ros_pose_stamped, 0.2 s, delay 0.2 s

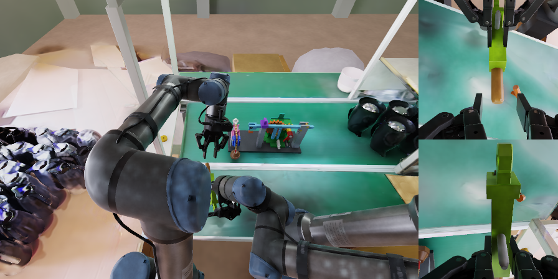R 310 6 174, 48 33 -81, -23 94 25, 19. L 415 17 226, -49 11 -86, -23 94 25, 40. Camera -85 -1 914, 65 2 -76, 3 -100 -1
right_pose: {position: {x: 0.3097, y: 0.0062, z: 0.1745}, orientation: {x: -0.076, y: 0.948, z: 0.155, w: 0.266}}
right_gripper: {position: 0.0187}
left_pose: {position: {x: 0.4149, y: 0.0174, z: 0.2265}, orientation: {x: 0.144, y: -0.955, z: -0.096, w: 0.243}}
left_gripper: {position: 0.0399}

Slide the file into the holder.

right_pose: {position: {x: 0.3097, y: 0.0063, z: 0.1746}, orientation: {x: -0.076, y: 0.948, z: 0.155, w: 0.266}}
right_gripper: {position: 0.0000}
left_pose: {position: {x: 0.4097, y: 0.0225, z: 0.2310}, orientation: {x: 0.186, y: -0.950, z: -0.099, w: 0.230}}
left_gripper: {position: 0.0398}
